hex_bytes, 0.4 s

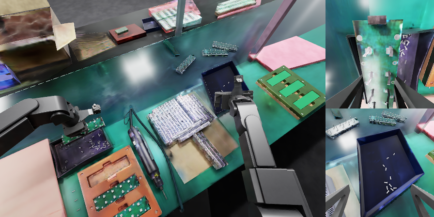R 300 531 379, 11 57 81, 99 -14 -3, 99. L -322 560 221, 1 100 0, 49 0 -87, 44. Base. Camera 660, 1 87 50, 100 -1 0

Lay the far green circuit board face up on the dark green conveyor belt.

80080080080080080002A7AE5488057FA807811B45800800800
